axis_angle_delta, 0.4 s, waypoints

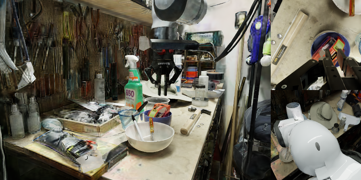R 523 -131 134, 0 5 -100, 86 52 2, 18. Camera 306 488 266, 46 -87 -19, -89 -46 -2

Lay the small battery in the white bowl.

position: 5.9 -15.2 -3.0; rotation: -0.77 -0.37 0.52 9.7; gripper: 1.8
